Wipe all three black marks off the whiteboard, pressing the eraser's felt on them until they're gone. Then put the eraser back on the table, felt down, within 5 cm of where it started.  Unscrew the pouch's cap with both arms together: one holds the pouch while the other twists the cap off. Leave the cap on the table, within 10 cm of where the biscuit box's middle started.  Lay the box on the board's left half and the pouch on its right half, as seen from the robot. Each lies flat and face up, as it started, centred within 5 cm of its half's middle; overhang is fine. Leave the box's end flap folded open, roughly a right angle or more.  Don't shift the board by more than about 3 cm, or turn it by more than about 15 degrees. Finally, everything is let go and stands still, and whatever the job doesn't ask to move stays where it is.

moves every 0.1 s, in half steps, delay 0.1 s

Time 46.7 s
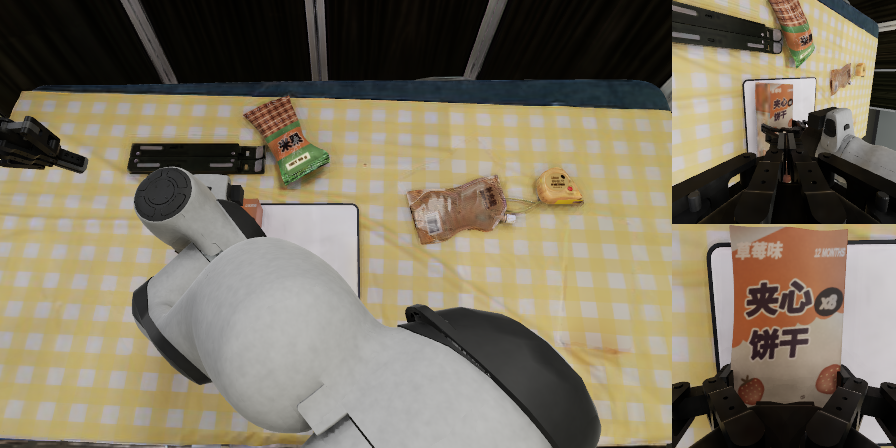C568 R448708320501600510600500498076e507574245 L404652337570571498571430499002e412558243

hold
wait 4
R500498500500500500514
R500498500500500500509
R500472500500500500509
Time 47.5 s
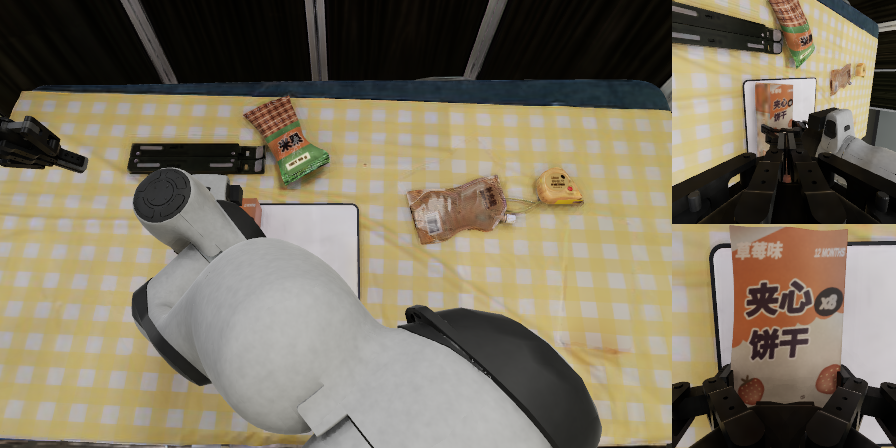C568 R448708320500599510600500498079e507574244 L404652338570571498571430499002e412559243

R500446500
R517422501500506500500
R534422503497512501500
R586456510497532501500
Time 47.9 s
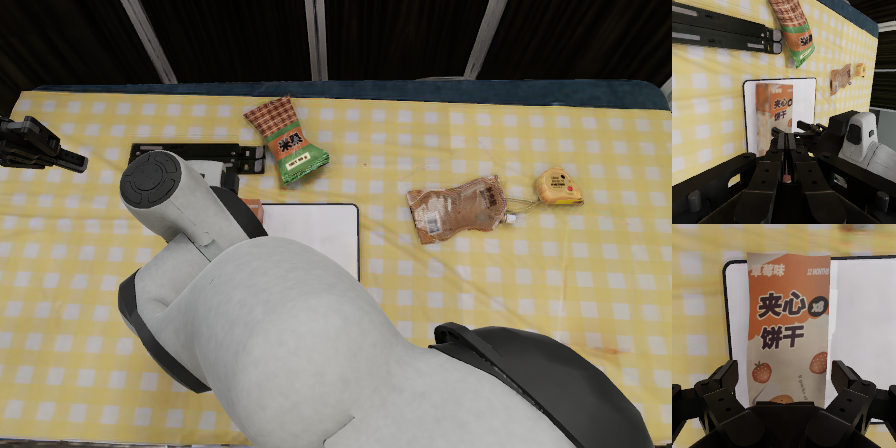C568 R450694321500599511600500494085e513568240 L404652338570571498571430499002e412559243

R622482518496550503500
R645500521496558503500
R641494521497558505500
R639490520498558504500
